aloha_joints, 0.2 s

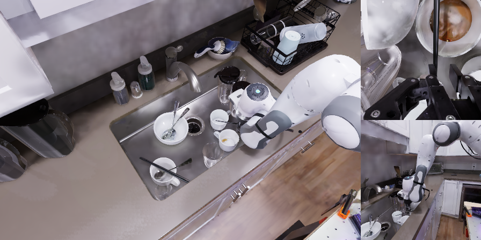R joints 4 49 -12 -114 -12 173 -33, 605 -99 -95, 15 -18 -97, -66 72 -24, 24. Camera 288 442 841, 44 -30 -85, -56 -83 0
[0.066, 0.856, -0.209, -1.994, -0.207, 3.020, -0.575, 0.28]

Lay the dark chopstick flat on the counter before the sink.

[0.063, 0.918, -0.209, -1.929, -0.208, 3.036, -0.578, 0.28]
